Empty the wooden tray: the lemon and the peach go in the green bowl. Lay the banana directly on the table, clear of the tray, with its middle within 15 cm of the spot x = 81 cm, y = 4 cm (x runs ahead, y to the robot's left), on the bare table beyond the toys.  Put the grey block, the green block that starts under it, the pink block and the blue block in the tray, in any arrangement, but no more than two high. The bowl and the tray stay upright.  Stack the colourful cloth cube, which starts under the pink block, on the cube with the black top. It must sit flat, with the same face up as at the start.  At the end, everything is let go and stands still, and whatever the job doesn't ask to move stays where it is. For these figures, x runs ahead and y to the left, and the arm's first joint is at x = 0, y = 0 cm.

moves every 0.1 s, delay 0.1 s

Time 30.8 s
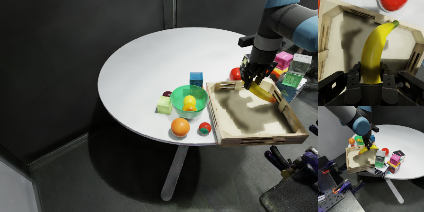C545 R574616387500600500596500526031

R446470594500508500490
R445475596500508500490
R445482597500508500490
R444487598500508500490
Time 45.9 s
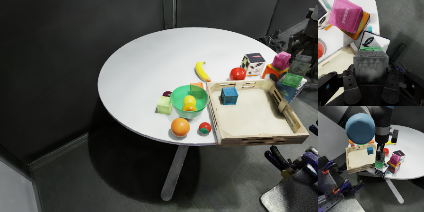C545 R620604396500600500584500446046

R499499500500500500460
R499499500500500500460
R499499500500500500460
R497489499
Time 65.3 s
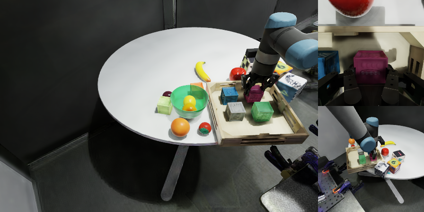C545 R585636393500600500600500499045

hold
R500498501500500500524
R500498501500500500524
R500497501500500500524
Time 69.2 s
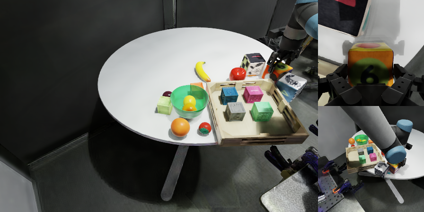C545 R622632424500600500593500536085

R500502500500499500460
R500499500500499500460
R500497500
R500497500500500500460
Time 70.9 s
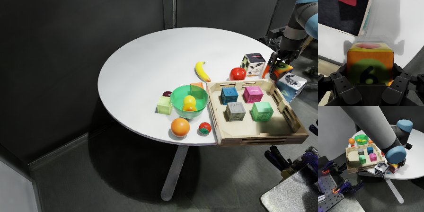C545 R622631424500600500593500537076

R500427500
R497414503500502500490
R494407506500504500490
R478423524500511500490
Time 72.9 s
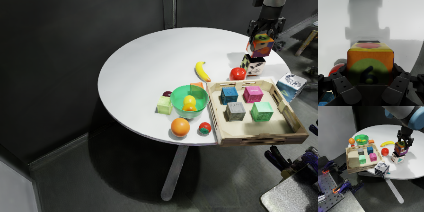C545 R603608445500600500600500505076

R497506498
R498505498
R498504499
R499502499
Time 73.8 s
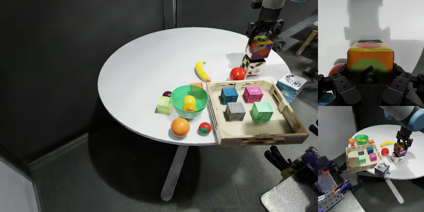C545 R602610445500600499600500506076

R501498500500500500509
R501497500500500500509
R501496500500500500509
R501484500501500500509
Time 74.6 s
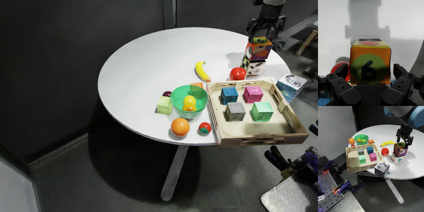C545 R602604444500600499600500506085

R510419468
R510426467
R510435469
R507454477
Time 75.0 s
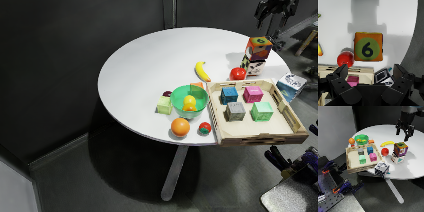C545 R604584436500600500600500506085

R506470485
R504483492
R503491496
R502495498
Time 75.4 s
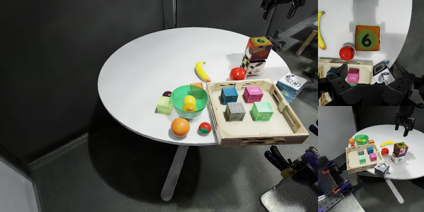C545 R605578433500600500600500506085

R502497499
R502498499
R501498500
R501499500
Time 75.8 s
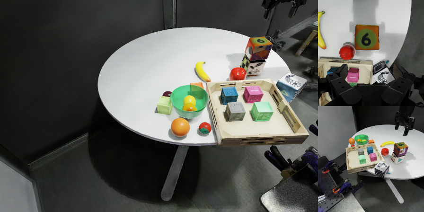C545 R606577433500600500600500506085

hold
hold
hold
hold
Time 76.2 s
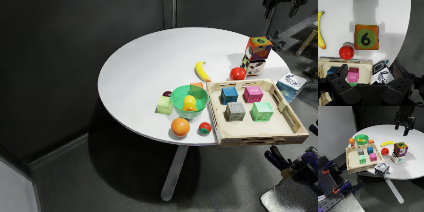C545 R606577432500600500600500506085

hold
hold
hold
hold
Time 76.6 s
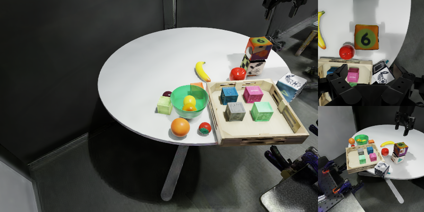C545 R606577432500600500600500506085

hold
hold
hold
hold
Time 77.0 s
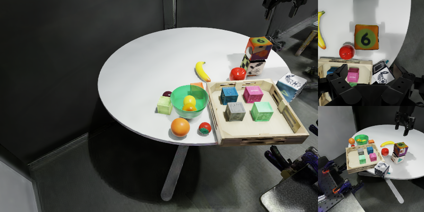C545 R606577432500600500600500506085

done
